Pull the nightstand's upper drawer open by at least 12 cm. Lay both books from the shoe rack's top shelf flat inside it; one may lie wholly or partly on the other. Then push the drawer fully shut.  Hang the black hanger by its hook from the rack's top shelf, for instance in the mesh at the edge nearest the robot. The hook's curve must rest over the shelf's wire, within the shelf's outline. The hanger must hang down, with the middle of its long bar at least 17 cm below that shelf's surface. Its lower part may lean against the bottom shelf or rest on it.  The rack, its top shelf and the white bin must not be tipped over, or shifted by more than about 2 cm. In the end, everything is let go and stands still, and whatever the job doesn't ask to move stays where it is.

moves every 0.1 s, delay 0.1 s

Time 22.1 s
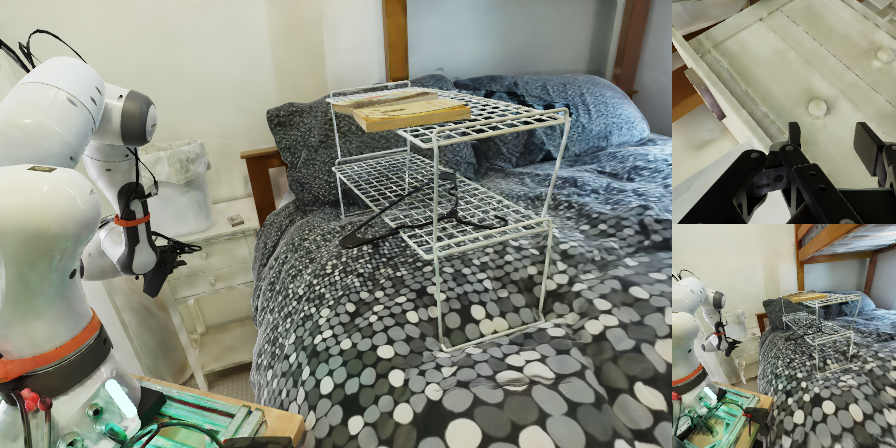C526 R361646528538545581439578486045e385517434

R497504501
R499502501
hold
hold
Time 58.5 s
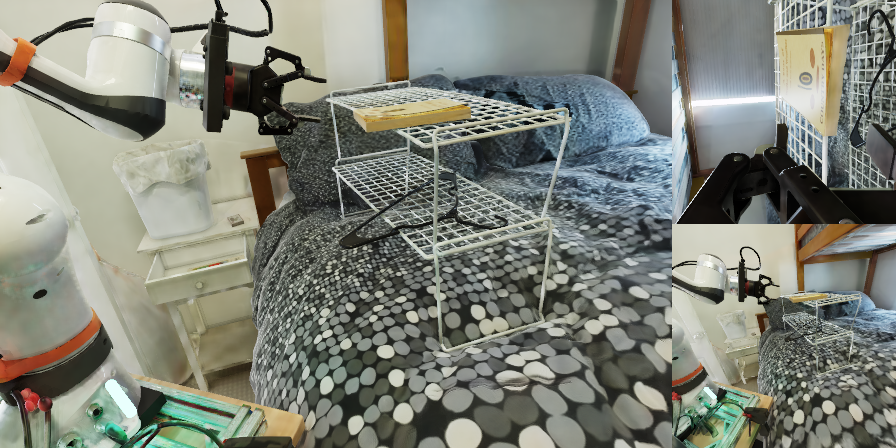C526 R494524424595527512473596495061e374461326

R529525487505497478500
R538528489505498479500
R542528495505498483500
R543519505505499490500
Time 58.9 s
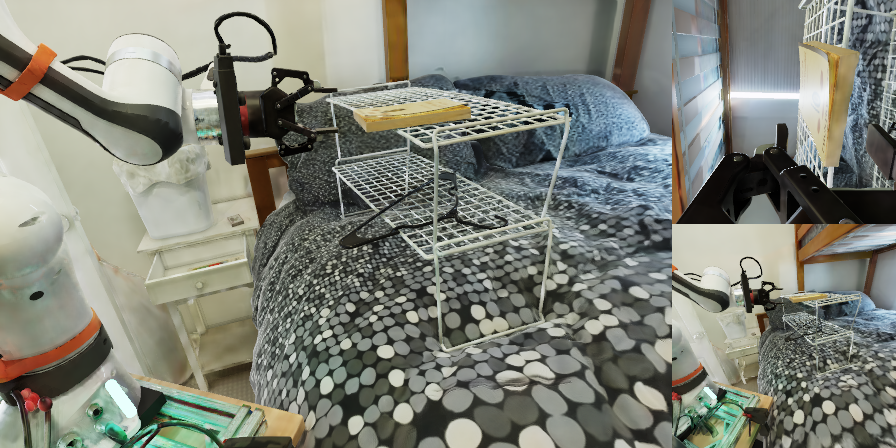C526 R501528419598507516493600496061e377459331

R543512511504499495500
R535506513504500498500
R528501512503500499500
R519500510503501499460
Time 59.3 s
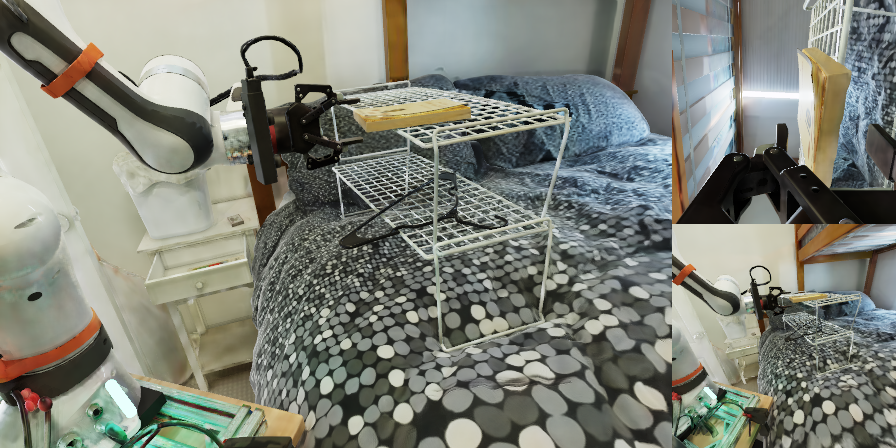C526 R509532419599502517499600497061e385455341

R512500508503500499460
R509500506503500499460
R507500505503500499460
R507499505503500499463
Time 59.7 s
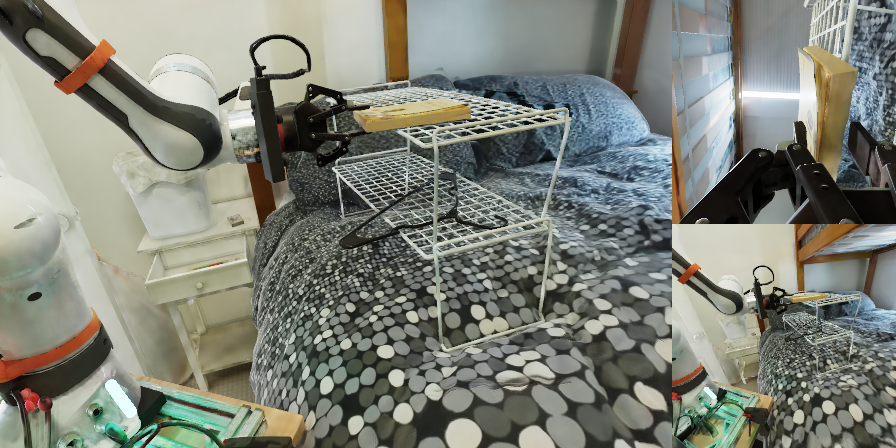C526 R512532420599502517499600497032e387454343

R507500505503501499473
R505499504502500499479
R503498504501500499479
R501498503500500499479
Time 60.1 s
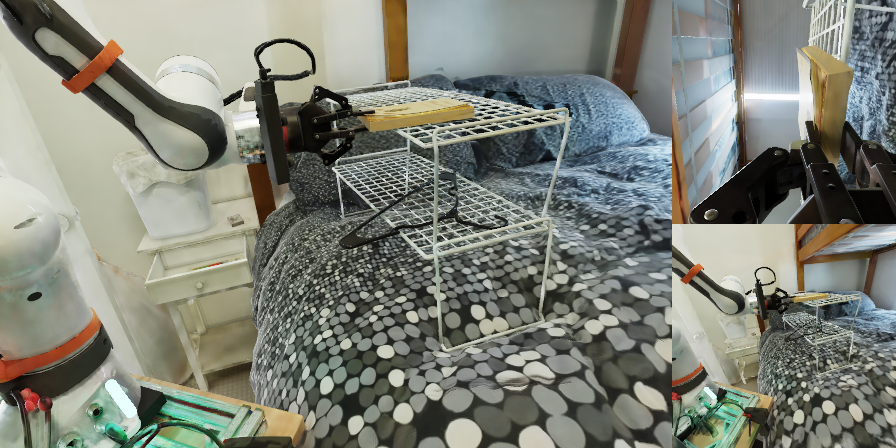C526 R513533421599501516499600499021e388454345

R499498502
R498498501
R498498500
R498498499
